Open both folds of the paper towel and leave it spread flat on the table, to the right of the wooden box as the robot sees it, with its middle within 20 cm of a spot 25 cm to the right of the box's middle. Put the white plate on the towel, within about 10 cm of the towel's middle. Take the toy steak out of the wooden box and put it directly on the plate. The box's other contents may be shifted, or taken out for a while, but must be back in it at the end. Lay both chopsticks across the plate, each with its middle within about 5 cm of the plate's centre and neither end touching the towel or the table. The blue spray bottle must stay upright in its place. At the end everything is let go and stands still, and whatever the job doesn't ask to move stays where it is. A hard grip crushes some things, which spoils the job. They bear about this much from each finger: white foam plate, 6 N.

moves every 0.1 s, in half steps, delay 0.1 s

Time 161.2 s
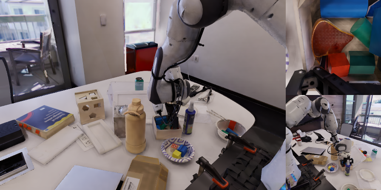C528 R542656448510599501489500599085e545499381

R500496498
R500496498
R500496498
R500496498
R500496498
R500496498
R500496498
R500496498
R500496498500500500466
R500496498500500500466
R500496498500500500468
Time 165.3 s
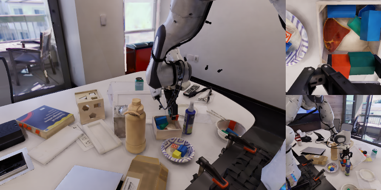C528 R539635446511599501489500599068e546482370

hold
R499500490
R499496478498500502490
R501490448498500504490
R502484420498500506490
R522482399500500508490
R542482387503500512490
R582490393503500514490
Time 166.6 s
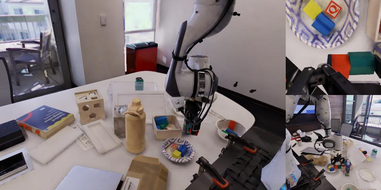C528 R560637419503600498490502599068e561472375

R547578487504498504490
R526598495
R512602497
R504600502
R500582506
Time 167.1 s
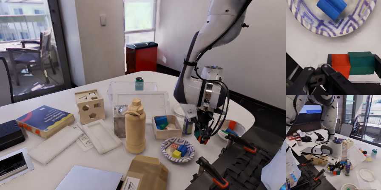C528 R568647416499600499490501599068e575479390

R502562508
R505542510
R504528508
R506520506502496498514
R506516504502496498510
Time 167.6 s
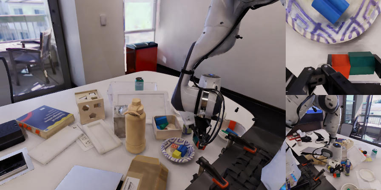C528 R567654416499600499490501600068e575487396

R508516502502498498510
R508516502
R506514500
R504510500
R500504500
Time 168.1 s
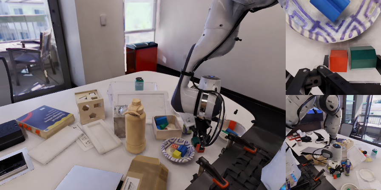C528 R568656416500600499489501599077e576489397

hold
R498496500
R500496500
R500496500
R500496500
R500496500
R500496500
R500496500
R500496500
R500496500
R500496500
R500496500
R500496498
R502496498
R502498496
R502498496
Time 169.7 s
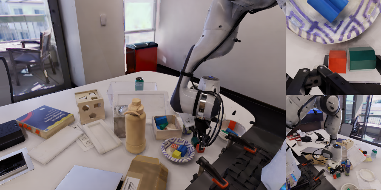C528 R568657417500600500490500599077e576490398

R502498496
R502498496
R502492496500498500507
R500486496500498500507
R500470498500498500505
R498456500
R490434499498496500500
R480416499498492500500
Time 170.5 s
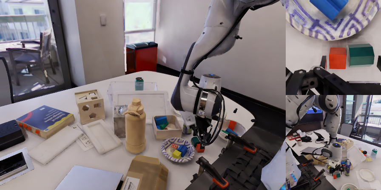C528 R568653417500600500489500599084e575486395

R458408502498476502466
R436404506500460502466
R414418511500436502469
R403434517500416500479
R395450524500402498488
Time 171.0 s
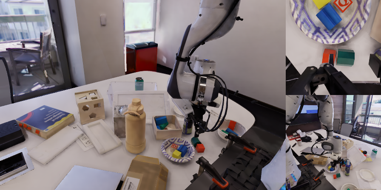C528 R558639419499600500468499595058e566473380

R396462530500396498500
R403476548500392498500
R409484563500390498500
R433502590500390498500
R452518611500390498500
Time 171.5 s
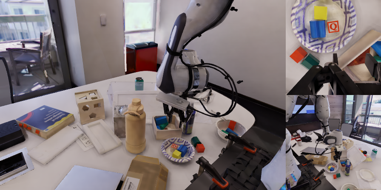C528 R538631424499600500416499554050e561470372

R477538623500400496500
R493556631500410496500
R500560608500430496500
R499558586498446498500
R493548552498466498500
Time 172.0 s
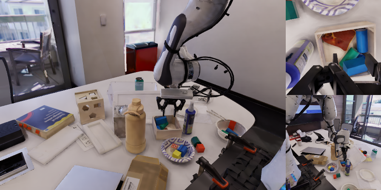C528 R535632442500600500400500501050e563475379

R490538531498480500500
R489530519498490500500
R491524513500492500500
R495522512
R499522512
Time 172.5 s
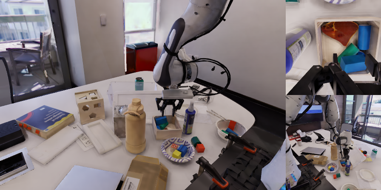C528 R534635446499600500400499490050e563479383

R499520512
R501516510
R500510506
R498504504
hold
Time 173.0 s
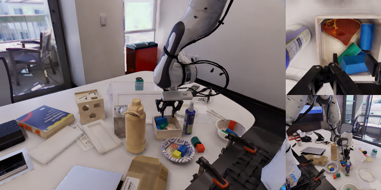C528 R534638447500600499401500489050e563481385

R498496498
R500496498
R500496498
R502496498
R502496498
R502496498
R502496498
R502496498
R502496498
R502496496
R504506492
R505514490
R507536482
R507556476
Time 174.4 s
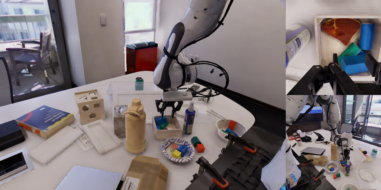C528 R534638447500600500401500488050e563482386

R507576476
R505588478
R503582488
R500570498
R495550512
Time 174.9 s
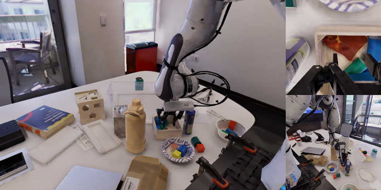C528 R536649441501600500401501487050e561487388

R491536523
R488524531
R488520533
R490518535
R494518532
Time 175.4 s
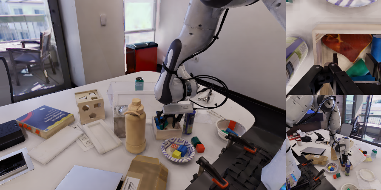C528 R536652444500600501401500488050e560491390

R500518528
R503518524
R507518518494500498500
R509518514494498498500
R507518512494498498500
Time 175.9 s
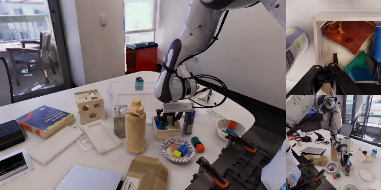C528 R536652448500600502401500489050e561492391

R507518510
R506518508
R504518506
R504516506496500500482
R502516506496500500482
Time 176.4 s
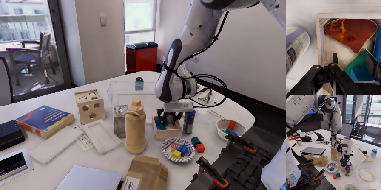C528 R537652448500600502401500488049e561492392

R504516506496500498485
R506516502494500498494
R506516502
R502514502
R498510502
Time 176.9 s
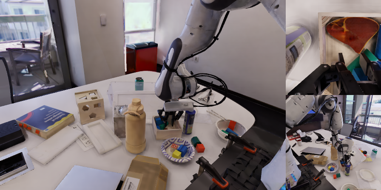C528 R538653449500600499401500488032e562493392

R492506502
R490496503
R490490505
R490488503
R492488500
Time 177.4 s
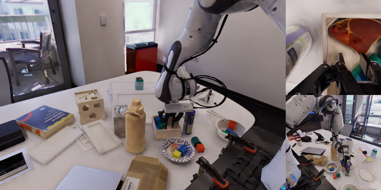C528 R538655449501600499401500488032e562495393

R496490498
R498492496
R500492496
R502492496
R504494496
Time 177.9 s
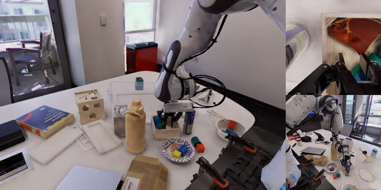C528 R537654450500600499401500488032e561495393

R506494496
R506496494
R506498494
R506500494
R506500496
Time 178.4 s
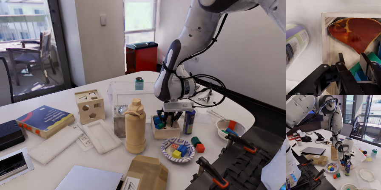C528 R536654449500600499401500488032e561494393

R504500498
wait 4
R502498502
R502494500
R496488500502502500500
R490482499
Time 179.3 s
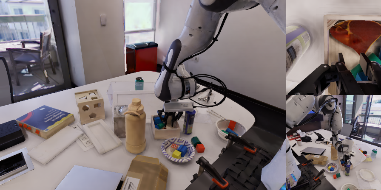C528 R537653449500600499401500488032e561493392

R480482499
R470482500
R466492500
R466500500
R474510501498506498500
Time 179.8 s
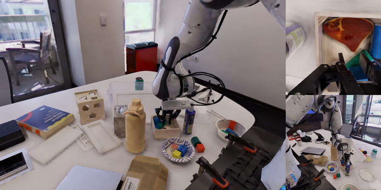C528 R533650449499600501401500487032e560492391

R482518505496506498500
R488522507496506498500
R493528510498506498500
R493530510498506500500
R493530510498506500500
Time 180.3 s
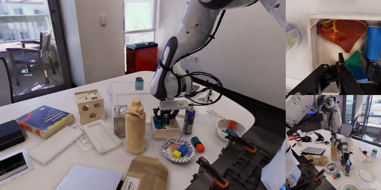C528 R531650448500600500401500487032e559492390

R493526510
R491524511
R493520510
R492520508
R496520506
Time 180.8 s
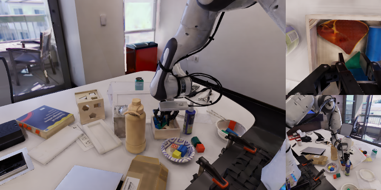C528 R531652448500600500401500488032e559493390

R500520502
R506520498
R510520495
R512518493
R515518489
R517518487
R519518485
R519518485
R519518485
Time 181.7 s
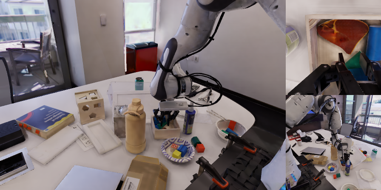C528 R532652448500600500401500489032e559493391

R517518485
R515516487
R513516487
R511516489
R507514490
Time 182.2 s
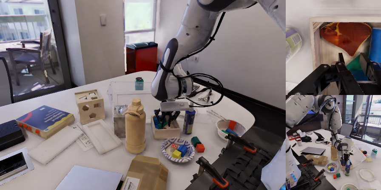C528 R533652448500600499401500489032e559493391

R506512492
R502510494
R500504498
R498496502
R498492504
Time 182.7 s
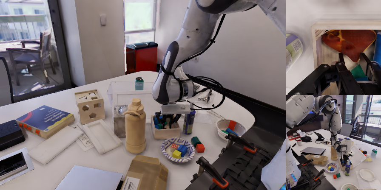C528 R534655446500600499400500490032e559494392

R498490504
R498490504
R498490502
R498492502
R498494500
R500496498
hold
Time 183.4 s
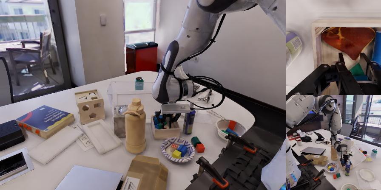C528 R534654447499600500401499490032e560494392

R502498496
R502500496
R502500496
R502500492
R501500488
R501500480
R499500476
R493502478
R485502483
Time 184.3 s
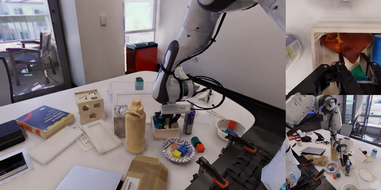C528 R533654445499600499401499489032e560494391

R483504491
R482504495
R486506503
R491506511
R495506516504504498500
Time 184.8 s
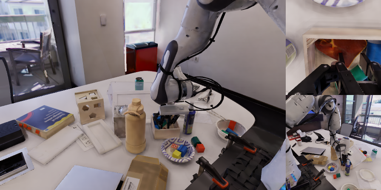C528 R531654443499600498401499487032e559493391

R497506522504504498500
R501508524502504498500
R503508526502504498500
R507510526
R507512524
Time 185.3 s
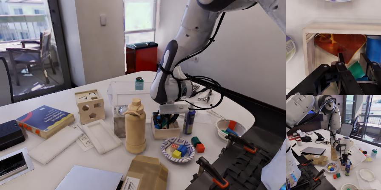C528 R531653445499600499401499488032e559493391

R507512522
R507514518
R505514518
R505514518
R505514518
R505514518
R503514518
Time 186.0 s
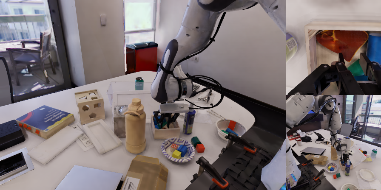C528 R531653446499600499401499488032e559493391

R503514516
R503516512
R500516508
R500514504
R494508500
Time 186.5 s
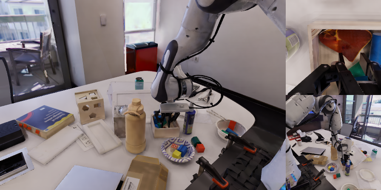C528 R533654448500600499401500489032e559495392

R492502498
R492496498
R492494496
R494494496
R494494496
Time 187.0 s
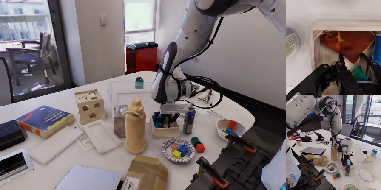C528 R532656448500600499401500488032e559496392

R496494496
R498496498
R500496498
R502496498
R502496498
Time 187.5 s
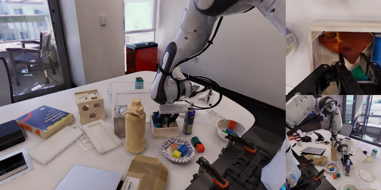C528 R532656448500600499401500489032e558496392

R502496498
R502496498
R504496498
R504496498
R504496498
R504496498
R504498496
R504498496
R504500496
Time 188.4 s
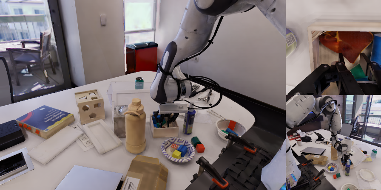C528 R531655448500600500401500489032e559496392

hold
hold
hold
hold
hold
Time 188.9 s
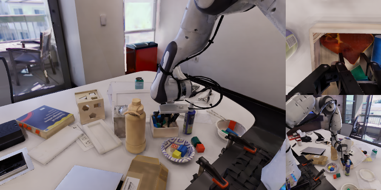C528 R532655448500600499401500489032e559495392

hold
R500498500
R502496498
R500488500500502500500
R500478500
R493472510
R487470517
R483480523
R481492525
R485502521
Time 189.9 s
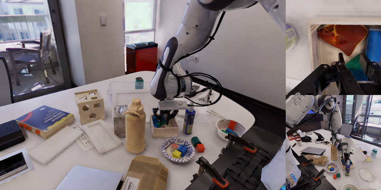C528 R530650450498600501401499490032e559493391

R489510517
R493514510
R494518508
R494522508
R494526508
R494528508
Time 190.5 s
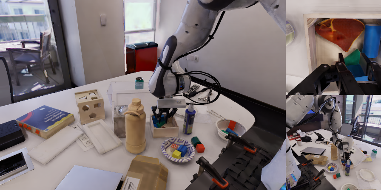C528 R529650451498600500401498490032e559493391

R494530508
R494528508
R495526510
R495524510
R495522510
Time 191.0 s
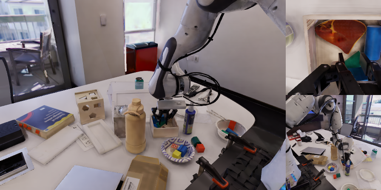C528 R529651451499600500401499490032e559494391

R496520506
R500518504
R502518502
R506518500
R508518498
R512518495
R512518493
R512518493
R512516493
R510512495
R512508493
R512502491
R515500481
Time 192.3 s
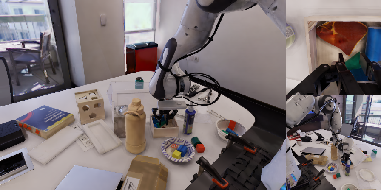C528 R530652450499600500401499490032e559494391

R515496473
R516498461
R515500451
R513504447
R509506447
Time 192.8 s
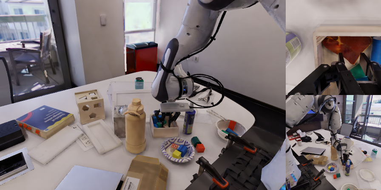C528 R533652445500600499401500490032e559492391

R506504460
R502502470
R501498484
R498496492
R496496496
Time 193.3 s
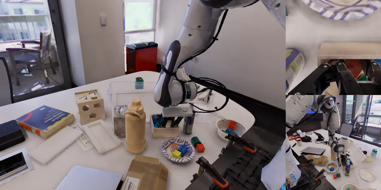C528 R535654439500600499401500490032e559491390

R494496498
R494498498
R494498498
R496498498
hold
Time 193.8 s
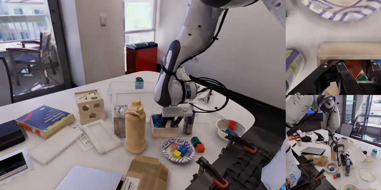C528 R534653438500600499400499490032e559491390

hold
R504500504
R504500504
R504500504
hold
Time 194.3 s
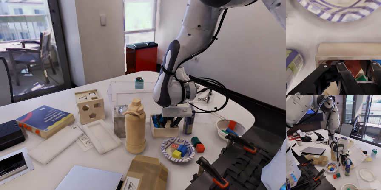C528 R534653438500600499400500490032e559491389

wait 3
R500502498
R502502498
R504502494
R507502490
R509500485
R511500483
R513500479
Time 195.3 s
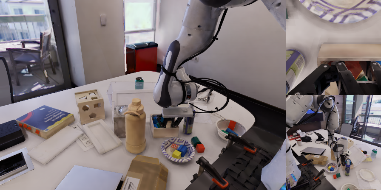C528 R535653438500600500401500490032e559491389

R513498477
R513498475
R513498475
R511498475
R509498477
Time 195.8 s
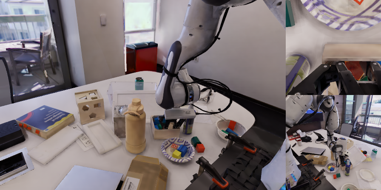C528 R537653435501600500401501490032e559490389

R505498480
R501498484
R499498488
R497500490
R496498494
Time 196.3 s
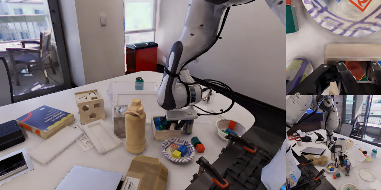C528 R539653433501600500401501490032e559489388

R496498498
R495496512
R495494522
R494492534
R492492544
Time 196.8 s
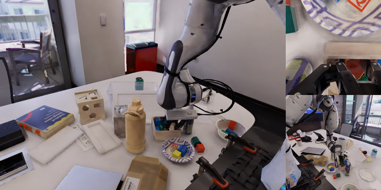C528 R538653433500600501401500490032e560489388

R492496542
R494498538
R495502526
R497504518
R499506512
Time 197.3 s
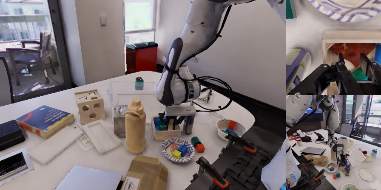C528 R537651438499600501401499490032e561488389

R501506510
R501506510
R500508508
R500508506
R500510502
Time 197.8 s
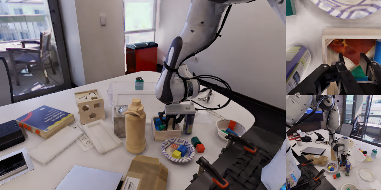C528 R537651440499600499400499490032e561488389

R500508500
R500506500
hold
hold
hold
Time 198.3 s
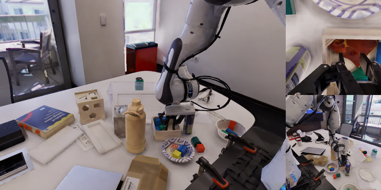C528 R537652440500600499401500489032e561490390

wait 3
R496498500
R492498498
R480498499
R470500498
R462502494
R460506492500504498500
R465514492
